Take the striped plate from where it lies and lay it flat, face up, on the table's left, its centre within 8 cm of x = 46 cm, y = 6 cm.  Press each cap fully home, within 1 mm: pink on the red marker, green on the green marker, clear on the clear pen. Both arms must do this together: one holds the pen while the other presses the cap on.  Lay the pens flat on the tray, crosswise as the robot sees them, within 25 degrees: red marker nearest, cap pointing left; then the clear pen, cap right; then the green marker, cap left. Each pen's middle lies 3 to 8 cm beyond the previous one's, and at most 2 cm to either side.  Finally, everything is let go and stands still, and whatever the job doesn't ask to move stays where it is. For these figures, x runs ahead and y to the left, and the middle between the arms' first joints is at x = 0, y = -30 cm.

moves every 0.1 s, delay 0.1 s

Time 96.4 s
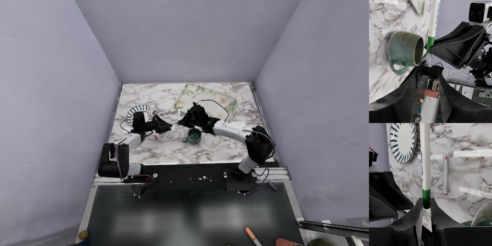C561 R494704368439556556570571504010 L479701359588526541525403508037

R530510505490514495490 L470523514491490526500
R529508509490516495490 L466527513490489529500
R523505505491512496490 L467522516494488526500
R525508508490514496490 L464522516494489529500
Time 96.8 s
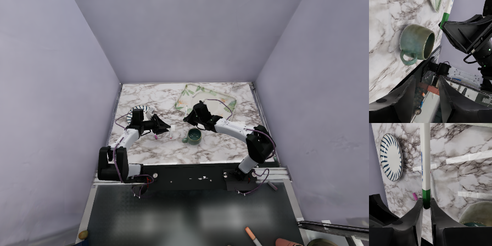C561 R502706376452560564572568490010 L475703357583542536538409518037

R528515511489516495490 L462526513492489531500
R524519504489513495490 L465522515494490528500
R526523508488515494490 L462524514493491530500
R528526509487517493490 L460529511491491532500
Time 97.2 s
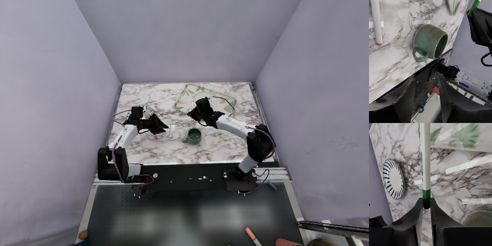C561 R509704384464561570570567477010 L471704357575557534551418526037

R522524505487513494490 L462526513493492529500
R525524507487515494490 L460525512493492531500
R529525509487517493490 L459525510491493533500
R524523504487514494490 L462522511493494529500
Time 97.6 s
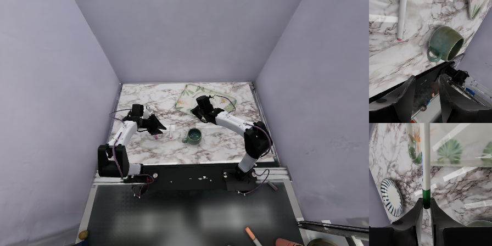C561 R515706392478565573567564464010 L467708356564571529562430535037

R526525506487516494490 L460523509492495531500
R529526506486518493490 L459525506491496533500
R524524502487514494490 L462522507493496530500
R527525505487516494490 L460522507492497532500
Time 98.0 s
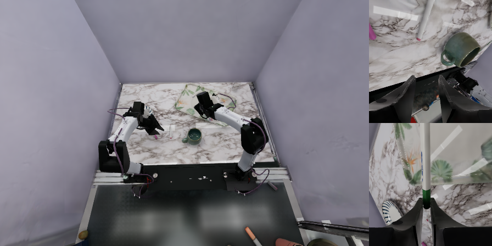C561 R522707401493567573562561450010 L462712355551583522572445542037

R531526505486518493490 L457523506491497533500
R525524501487515494490 L460520508493497530500
R528525504487517494490 L459528507494498529500
R531527503486519493490 L458536506494498528500
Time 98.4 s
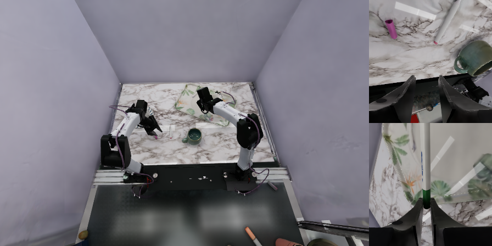C561 R529709409507569572554558439010 L458716354537592513579461547037

R525524499487515494490 L461532508496498525500
R527525501486517494490 L466525508498499521500
R532527501485519493490 L470516508501499518500
R526523498486515494490 L473511509502500516500
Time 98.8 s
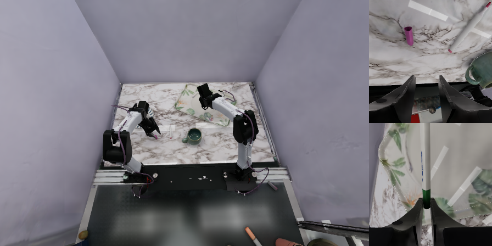C561 R535711417520571567544555429010 L455722354528596508582472550037

R530527499485517493490 L474511509502500515500
R532531496484519492490 L474511509502500515500
R526526494485516494490 L476510509502500514500
R526533493484518493490 L480508508502500512500
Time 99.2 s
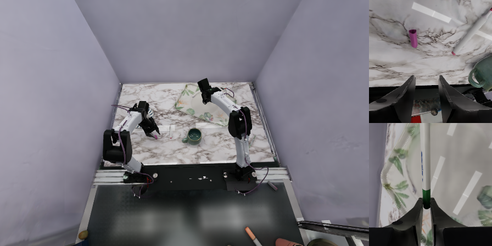C561 R542713426533572561532553421010 L453723354525597507583475549037

R529539490483519493490 L483504507503499510500
R524533488485516493490 L486501507503498508500
R520541481484513494490 L489500505502498506500
R516542472484509494490 L493499504501498504500
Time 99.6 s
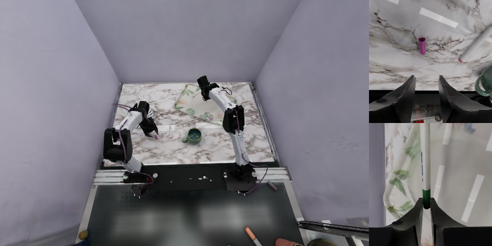C561 R548719433544573553519550415010 L450725355517598508585481548037

R511536475486507495490 L496498503
R507534475487505495490 L499498502
R505531476487503495490
R504529476486502495490 L502500499
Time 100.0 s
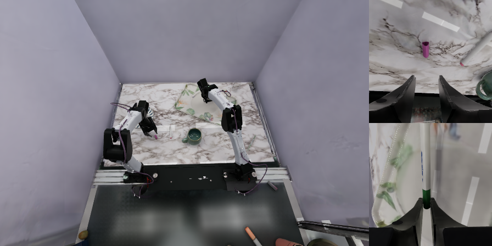C561 R551727432549574546514546412010 L448724356514599510586483549037

R503524476487501496490 L502500498
R503522476487500496490 L502500498
R504521474487500496490 L501500498
R504523474487500496490
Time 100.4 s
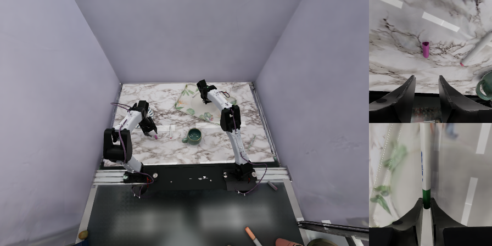C561 R551730433550574545513545412010 L448724356514599510586483549037

R504524474487500496490
R504525474486500496490
R504525474486500496490
R504523474487500496490
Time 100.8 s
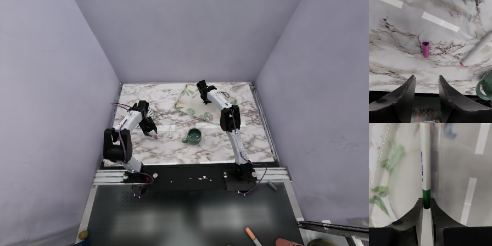C561 R551732432551574544514543411010 L448724356514599510586483549037

R503519475488500496490
R503515475488500496490
R503514475488500496490
R503514475488500496490
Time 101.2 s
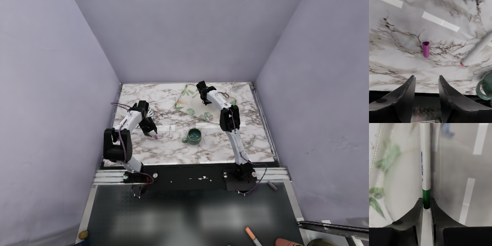C561 R551733432551574543514543411010 L448724356514599509586483549037

R503514475488500496490
R503514476489500497490
R502511479490500497490
R501509483492499498490
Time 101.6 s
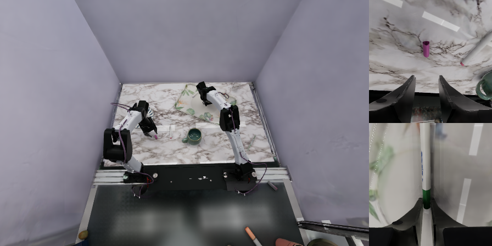C561 R552735430552575540513539409010 L448724356514599509585483549037

R500508486493499498490
R500506490496499499490
R501505494497500500490
R501504496
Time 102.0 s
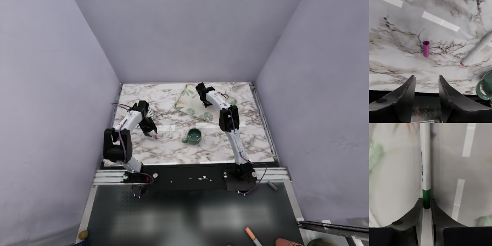C561 R552736427554576537515535407010 L448724356514599509585483549037

R501504497
R501504497
R501504497
R501504497
R500503498
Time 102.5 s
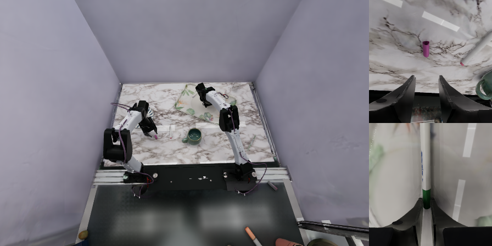C561 R552736427554576537514535407010 L448724356514599509585483549037

R500503498
R500503498
R500503498
R499503498
R499503498
R499503498
R499503498
R500501499
R500499499
R500499499499499500515
R499499499499499500515
R499499499498499500514
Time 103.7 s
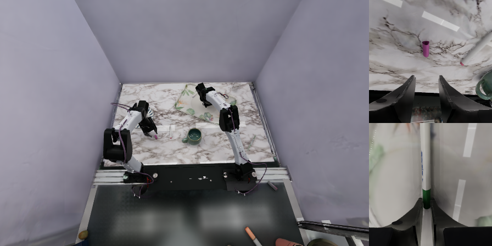C561 R552735427553576538514536408016 L448724356515599509585483549037

R501502495496499499500
R501502495496499499500
R501502495496499499500
R501501495496499499500
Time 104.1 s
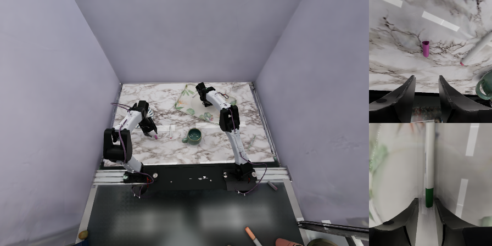C561 R552735428553576538514537408023 L448724356515599509585483549037

R501499496498499499514 L502510503501501505500
R501496498499499499514 L504520505501501510500
R500490498500499499511 L504527507501501512500
R500486496501499499500 L502531509501500513500
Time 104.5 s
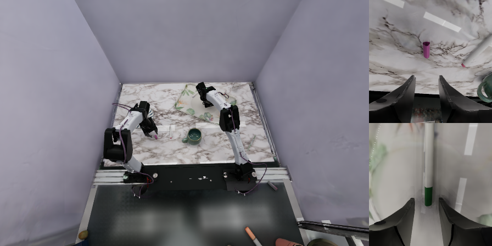C561 R551734427552576538514536408036 L449726355512599508586486548037

R498475494502498500500 L497529510500499511500
R496464494504498501500 L495525510498498509500
R496464496505498501500 L495518509499498506500
R494455502509498502500 L496513508499499505485
